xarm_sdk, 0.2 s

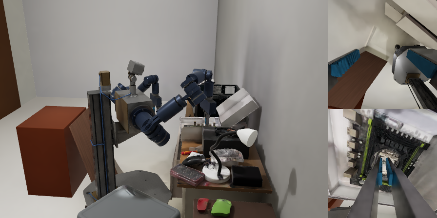R 451 -318 81, 0 0 -100, -16 -99 0, 7. L 401 428 -107, 1 0 -100, 0 -100 0, 92. Base. Camera -485 -1836 817, 37 86 -34, 92 -39 0
right.set_servo_cartesian([451.4, -318.4, 81.3, 179.8, 0.0, -8.9])
right.set_gripper_position(68)
left.set_servo_cartesian([401.4, 427.7, -107.1, -179.8, -0.7, -0.2])
left.set_gripper_position(847)
base.move(0.0, 0.0, 0.0)

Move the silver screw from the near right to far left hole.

right.set_servo_cartesian([459.3, -315.6, 81.4, 179.8, -0.1, -8.9])
right.set_gripper_position(11)
left.set_servo_cartesian([401.3, 428.0, -107.1, -179.8, -0.7, -0.3])
base.move(-0.3, 0.0, 0.0)
